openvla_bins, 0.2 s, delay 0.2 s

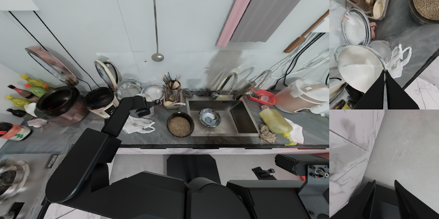R 877 602 886, 35 35 87, 34 81 -47, 43. L -128 0 598, -4 14 99, 30 94 -13, 3. Base. Camera 756, -1 -50 -87

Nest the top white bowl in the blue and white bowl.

128 128 128 128 128 128 111 138 130 126 127 132 132 0 128 128 128
